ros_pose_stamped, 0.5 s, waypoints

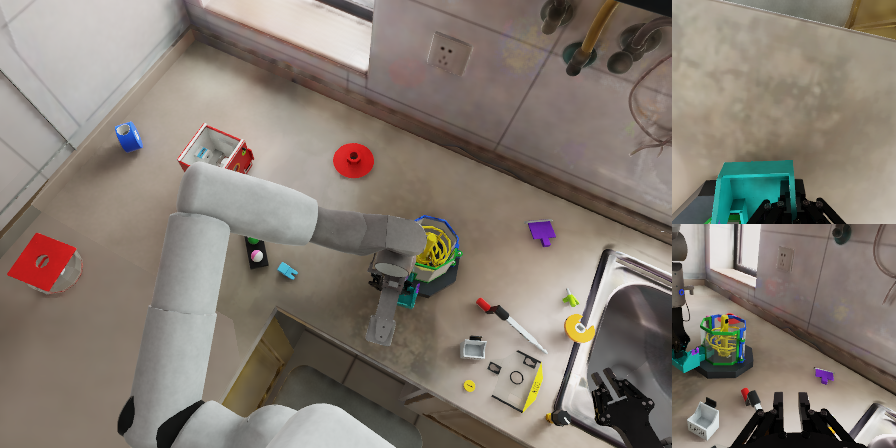R 381 -338 212, 70 70 -12, 71 -69 14, 14. L 395 55 41, 0 0 -100, -23 97 0, 4. Camera 99 26 1024, 36 19 -91, 47 -88 0
right_pose: {position: {x: 0.3814, y: -0.3383, z: 0.2118}, orientation: {x: -0.670, y: -0.336, z: -0.628, w: 0.210}}
right_gripper: {position: 0.0137}
left_pose: {position: {x: 0.3948, y: 0.0553, z: 0.0414}, orientation: {x: 0.113, y: -0.994, z: 0.000, w: 0.000}}
left_gripper: {position: 0.0040}

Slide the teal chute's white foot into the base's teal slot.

right_pose: {position: {x: 0.3812, y: -0.3384, z: 0.2118}, orientation: {x: -0.669, y: -0.336, z: -0.628, w: 0.210}}
left_pose: {position: {x: 0.4092, y: 0.0593, z: 0.0413}, orientation: {x: 0.114, y: -0.994, z: -0.002, w: 0.000}}
left_gripper: {position: 0.0000}
